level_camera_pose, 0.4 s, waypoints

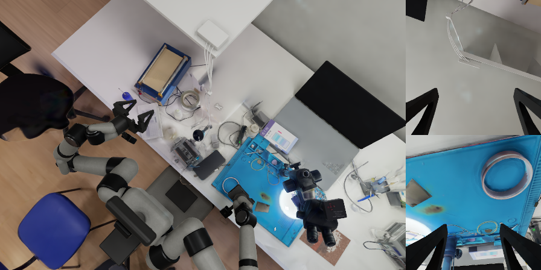R 183 1305 -1, 21 95 23, -67 -3 74, 60. L -219 954 309, 62 37 69, -78 32 53, 89. Camera 1433, 0 98 21, 100 0 0
R546826250521595523433497574060 L445739327562537569422532553089

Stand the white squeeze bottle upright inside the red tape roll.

R558819237521595523427499569080
